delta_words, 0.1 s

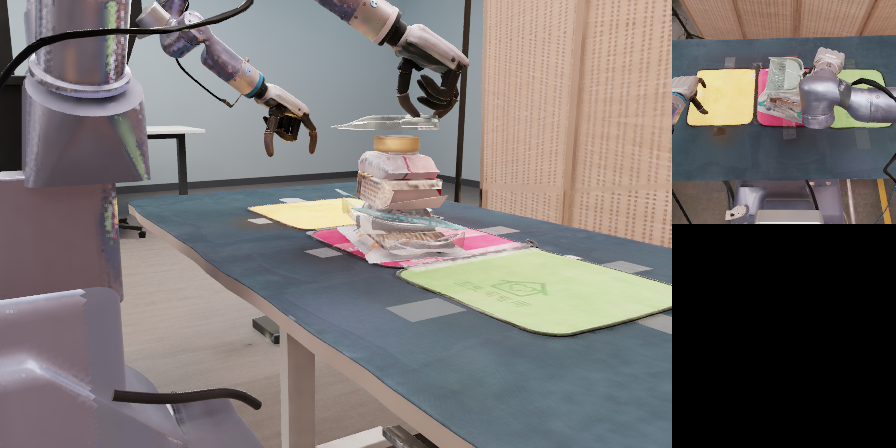R 141 30 963, -11 83 55, 98 0 20, 18, tips -33 95 110, -53 115 132, -60 81 103, -62 71 73, -74 69 56. L -95 109 1281, 24 94 -24, 72 0 70, 97, tips 4 60 143, 14 147 150, 30 78 108, 41 74 87, 54 72 71. Camera 246, 0 20 98, 100 0 0

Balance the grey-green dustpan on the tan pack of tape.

R down 7 away 2 tipaway 0 close 18t500500500i500500500m500500500 L open 6t500501500i500499500r500500500
